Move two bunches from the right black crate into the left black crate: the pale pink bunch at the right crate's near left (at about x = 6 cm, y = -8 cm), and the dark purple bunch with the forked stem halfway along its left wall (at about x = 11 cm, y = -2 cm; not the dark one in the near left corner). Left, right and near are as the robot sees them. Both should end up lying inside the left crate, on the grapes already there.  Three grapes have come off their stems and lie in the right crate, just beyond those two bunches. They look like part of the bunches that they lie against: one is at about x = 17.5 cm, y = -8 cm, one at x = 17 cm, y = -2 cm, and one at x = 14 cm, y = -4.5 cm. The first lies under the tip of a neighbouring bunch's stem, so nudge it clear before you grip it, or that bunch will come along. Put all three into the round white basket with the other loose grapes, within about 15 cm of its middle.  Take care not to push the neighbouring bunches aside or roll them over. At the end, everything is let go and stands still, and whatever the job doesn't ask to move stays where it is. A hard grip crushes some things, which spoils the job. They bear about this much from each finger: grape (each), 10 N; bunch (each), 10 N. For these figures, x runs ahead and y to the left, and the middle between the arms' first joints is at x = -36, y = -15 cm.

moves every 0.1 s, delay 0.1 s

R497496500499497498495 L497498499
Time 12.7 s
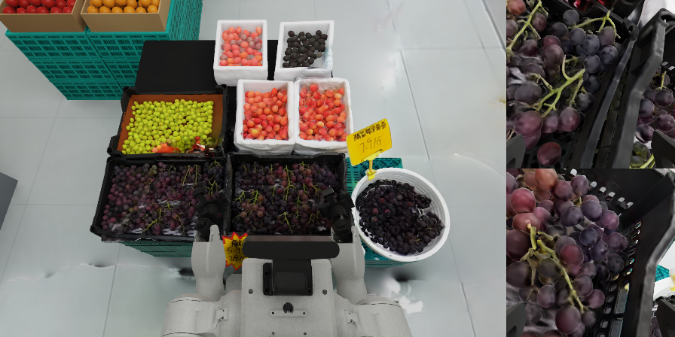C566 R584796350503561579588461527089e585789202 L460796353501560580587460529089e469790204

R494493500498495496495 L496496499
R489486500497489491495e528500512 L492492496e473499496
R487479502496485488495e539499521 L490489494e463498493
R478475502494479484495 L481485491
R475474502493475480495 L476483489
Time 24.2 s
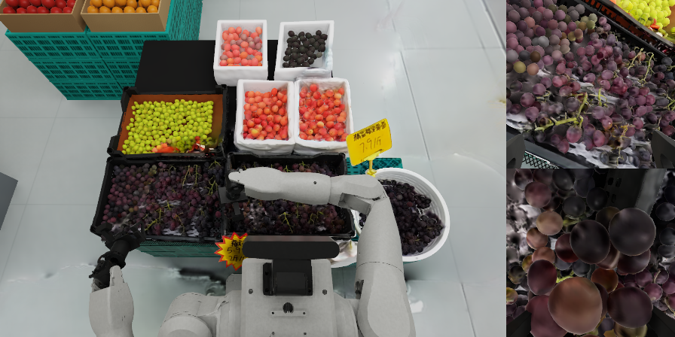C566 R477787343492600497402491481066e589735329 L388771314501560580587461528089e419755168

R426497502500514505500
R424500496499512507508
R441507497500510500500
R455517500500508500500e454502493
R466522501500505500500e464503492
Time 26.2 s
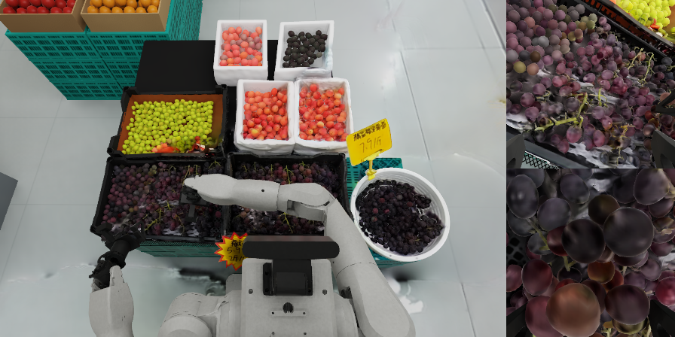C566 R438803346488599502401487508078e551743324 L388771314501560580587461528089e419755168

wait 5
R501496500
R501492499
R501483500
R501475499
R505466502
R510463504499501501500
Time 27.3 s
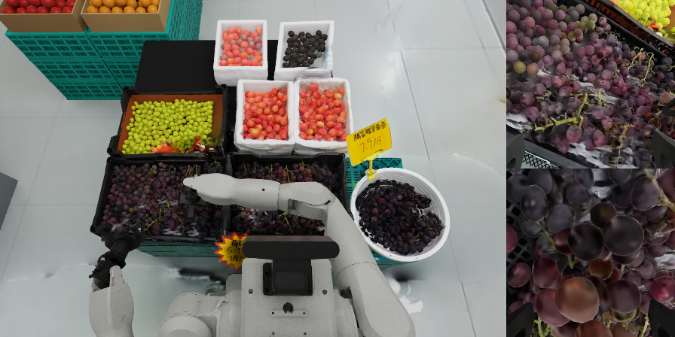C566 R439797345488599501401488507078e552741325 L388771314501560580587461528089e419755168

R521470506498503501500
R529478508497504501500
R543490511495506500500e542492511
R552498514493508500500e550493509
R560507517493509500500
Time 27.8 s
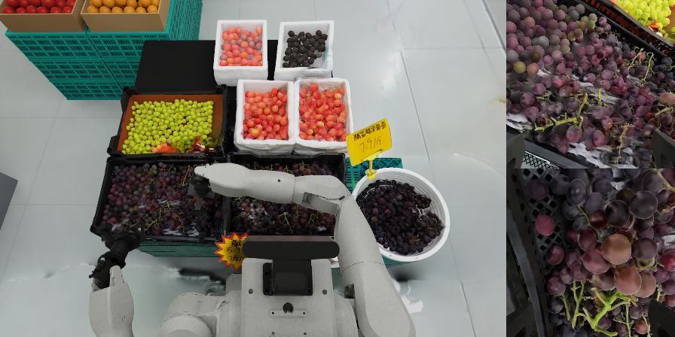C566 R452786347487599495402488513078e565737329 L388771314501560580587461528089e419755168

R562510519493509500500
R560514516493509500500
R557518513493507500500
R548521508495505501500e543501493
R539523506496504501500e535500493
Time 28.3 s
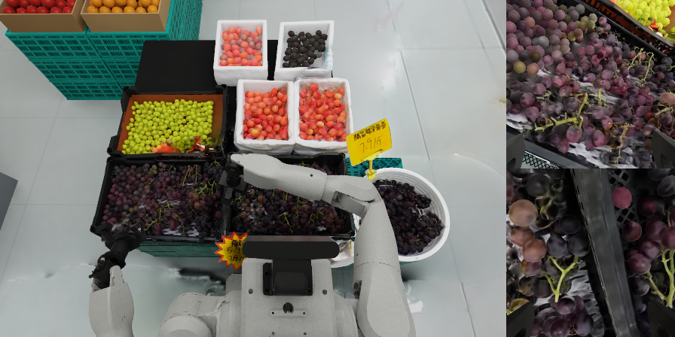C566 R480792354486598485405491528078e589739327 L388771314501560580587461528089e419755168

R527523504498503500500
R516522502
R505520498
R501521495
R499516496
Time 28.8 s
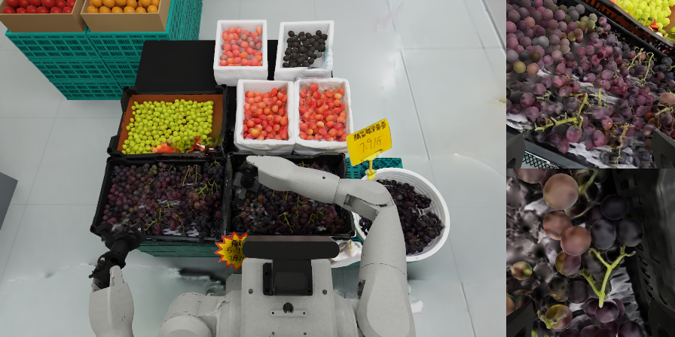C566 R491803355485597483406491532078e599741324 L388771314501560580587461528089e419755168

R498510498
R497503500
R497500500
R498499501
R498499501
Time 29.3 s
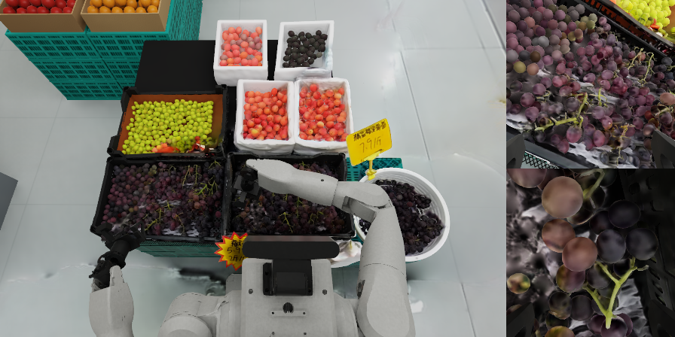C566 R491807354485597482406492532078e598743323 L388771314501560580587461528089e419755168

R498499501
R498499501
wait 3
R498508498
R496516496
R496521494
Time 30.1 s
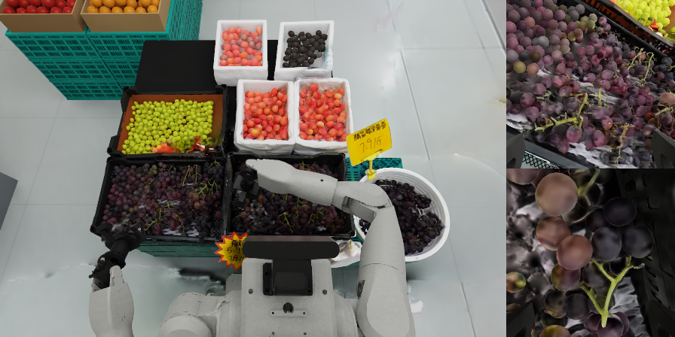C566 R490808355485597484406490532078e598743323 L388771314501560580587461528089e419755168

R496524491
R497523492
R497520495
R498515496
R498511497e498510493
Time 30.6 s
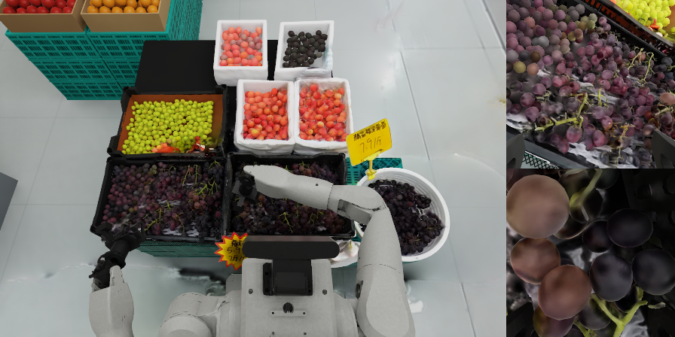C566 R488818353485597484406491532078e595747321 L388771314501560580587461528089e419755168

R499508497e499509494
R499506496
R500503498499500501495
R500502499500500500495
R501501499500500500495
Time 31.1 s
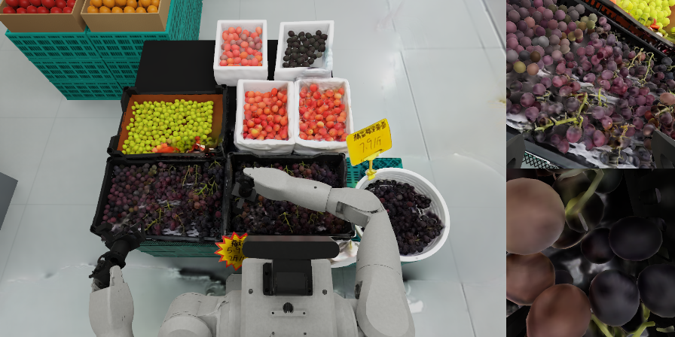C566 R487820352484597483406490532075e594750319 L388771314501560580587461528089e419755168

R501500500500500500495
R501500500500501500495
R500500499500501500495
R500500499500500500495
hold
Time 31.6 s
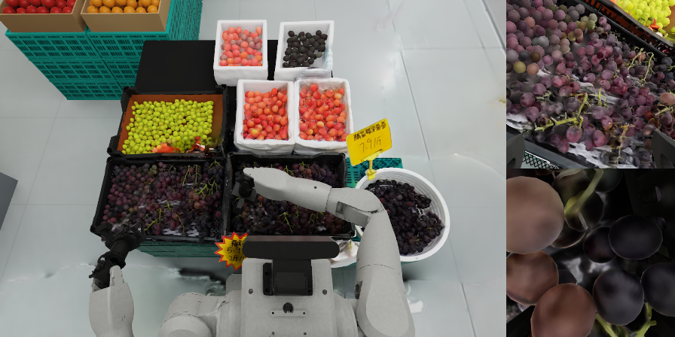C566 R487821352484597483406490532067e594750319 L388771314501560580587461528089e419755168

hold
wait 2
R500500499500500500495
R500500500500500500495
R499500500500500500495
R500500500500500500509
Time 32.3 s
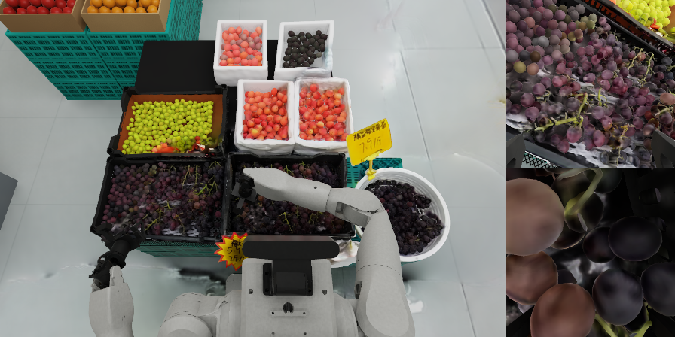C566 R487821352484597483406490532064e594750319 L388771314501560580587461528089e419755168

R500500500
R501499500
R501498499
R502495498500497500500
R502491498500496500500
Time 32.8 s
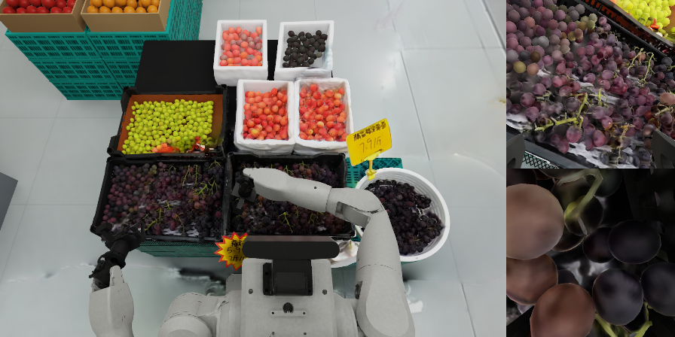C566 R487820351484597483406490531064e594750320 L388771314501560580587461528089e419755168

R502486500500493500500
R502481502500491500500
R499472503500491500500
R498467503500491500500
R497459504501493501500
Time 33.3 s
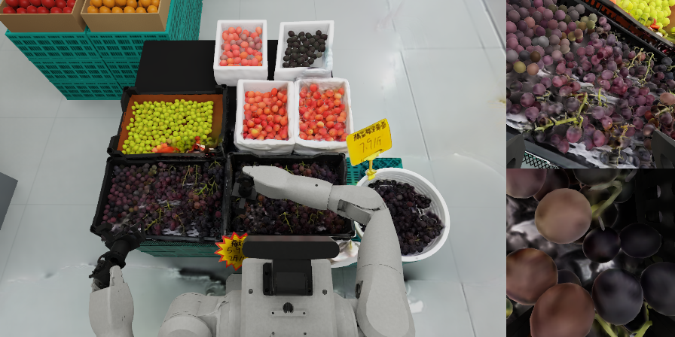C566 R488814350488597481402491519064e595746322 L388771314501560580587461528089e419755168

R498454505501496501500
R498456504
R500461505
R501473504
R501481502
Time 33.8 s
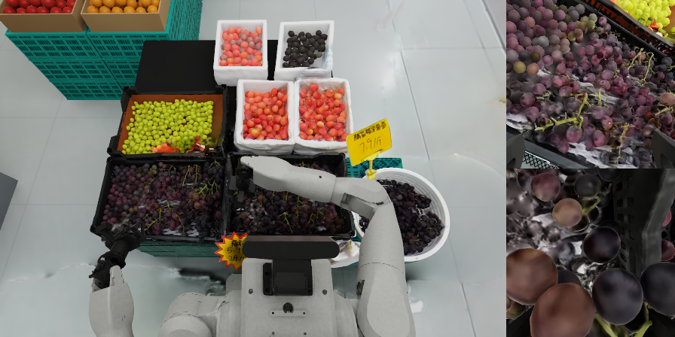C566 R487795351488597480401490513064e596739326 L388771314501560580587461528089e419755168

R500490501e503486506
R501495501e502489505
R501496504
R500496503
R500498501
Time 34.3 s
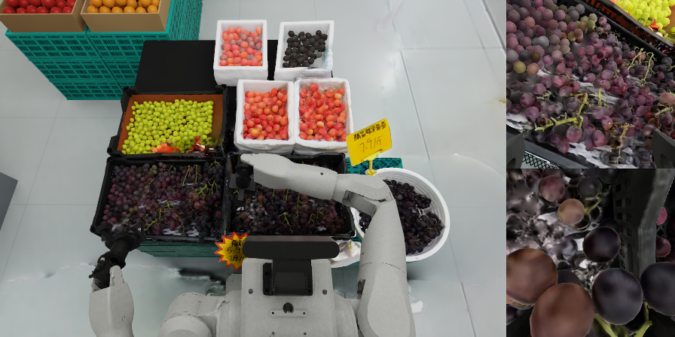C566 R487792351488597480401491513064e596735328 L388771314501560580587461528089e419755168

R500498501
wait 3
R496498505501501501500
R492497508501502501500
R483495517503505502500
R478494525504507502500e482490508
R466491530506508504500e472489510
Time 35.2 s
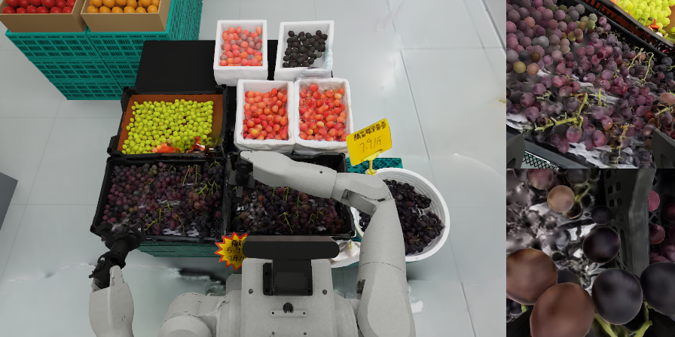C566 R485791356486598483402489518064e594734329 L388771314501560580587461528089e419755168

R461488535507509503500
R454490533506509504500
R449493528506509504500
R444496519505508503500
R441497513505507502500
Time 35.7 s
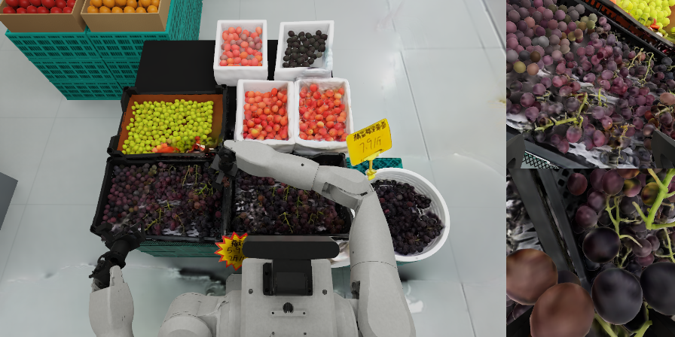C566 R465787372478598496408481533064e577731332 L388771314501560580587461528089e419755168

R440501508504505503500e444505493
R442505504504504503500e445507490
R451515500503504502500
R460526498501503500500
R471534497
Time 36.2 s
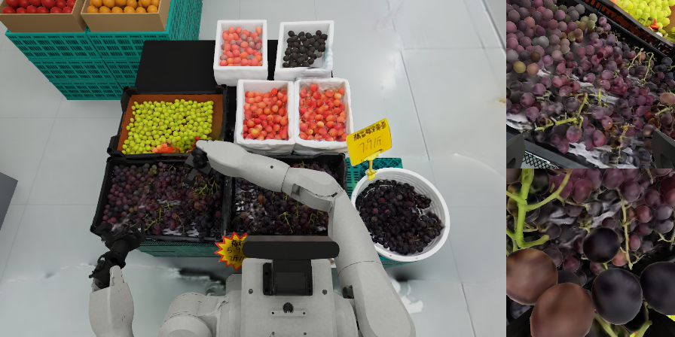C566 R439788377474596506412474540064e553732330 L388771314501560580587461528089e419755168

R479537498
R486536497
R492535499
R496530499
R497525498
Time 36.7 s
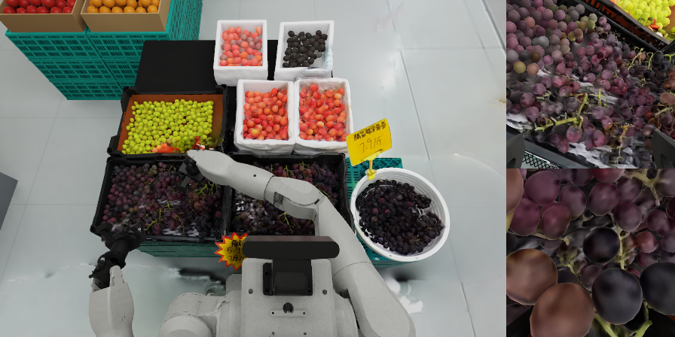C566 R431805377474597505412475541064e540737324 L388771314501560580587461528089e419755168

R498517499
R500514499
R501511499
R501509499
R502507499501500500514
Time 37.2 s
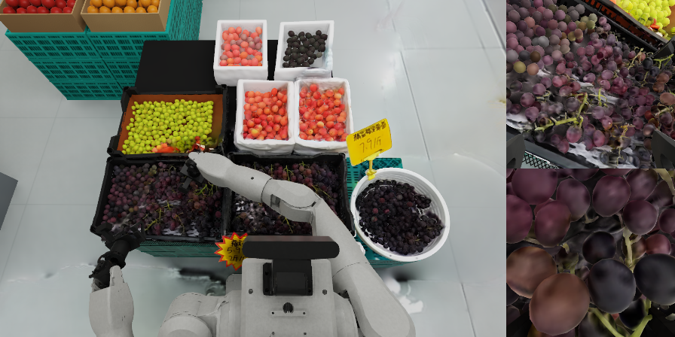C566 R431810377474596506413474541064e538739322 L388771314501560580587461528089e419755168

R502505499501500500513
R501503499500500500507
R500503499
R501504499
R501503499
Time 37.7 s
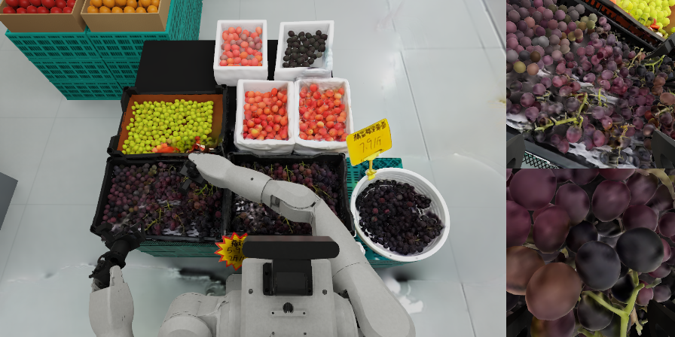C566 R430811377473596506413473541076e538739321 L388771314501560580587461528089e419755168

R501502500
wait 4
R501496500
R502492499
R504482499
R507476499
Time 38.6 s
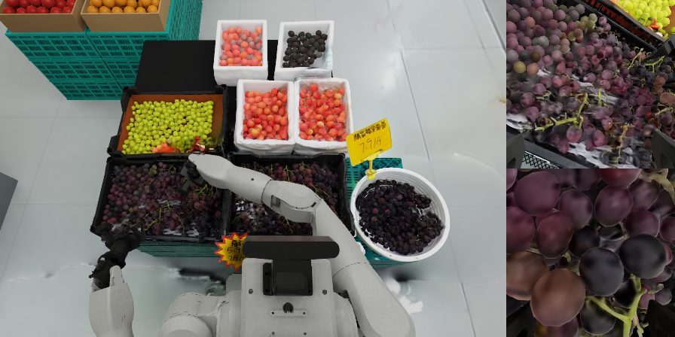C566 R430810375473596506412474540076e539739322 L388771314501560580587461528089e419755168

R513467502501500499500
R517462501502499499500
R527465498503496498495
R535470496503494496495
R549479495505491493495
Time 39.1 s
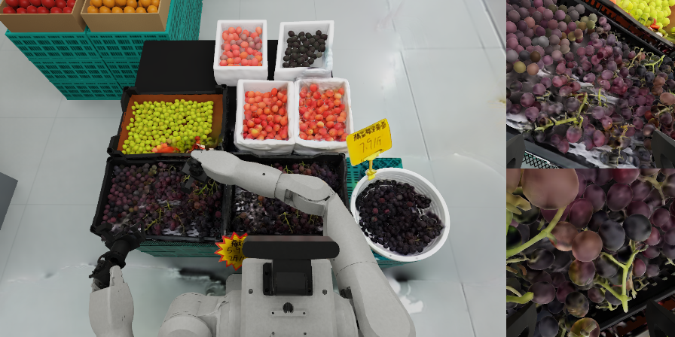C566 R438795373476597507410475535073e552735328 L388771314501560580587461528089e419755168

R556485494507489492495
R563493492507488492495e558497507
R565497492507488492495e558500503
R563505490506489492495
R561510489505490492495
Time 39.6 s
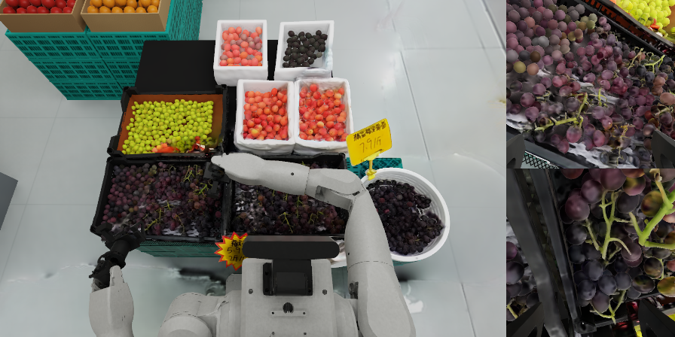C566 R465790369487598515402485514063e576732332 L388771314501560580587461528089e419755168

R551515493504493494495
R542517496503495497495e536514488
R530520500502497498495e525521486
R521526496500498499495
R512528495499499498495
